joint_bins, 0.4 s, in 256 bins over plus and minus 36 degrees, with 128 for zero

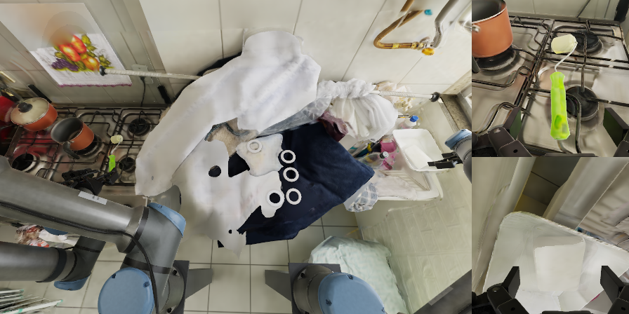R joints -140 -155 -59 -50 114 102, 516 -893 50, 37 20 -91, -48 88 0, 88. L joints -12 -140 -143 42 41 52, 411 573 109, 80 16 -58, 20 -98 0, 88. Camera 68 -1 901, 47 2 -88, 2 -100 -1

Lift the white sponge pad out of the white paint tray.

131 121 131 134 128 131 254 128 128 128 128 128 128 255
